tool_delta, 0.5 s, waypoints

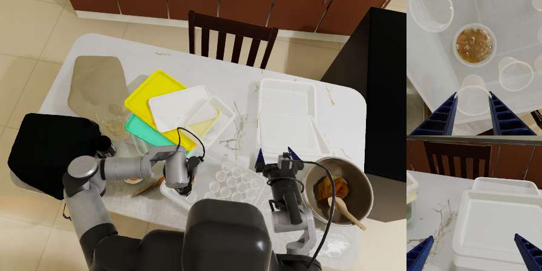R 286 1046 376, -4 28 96, 100 -3 5, 103. L -77 1153 255, 0 100 1, 69 1 -72, 41. Camera 1218, 2 92 38, 100 -2 0

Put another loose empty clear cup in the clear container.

L498500528499499500515
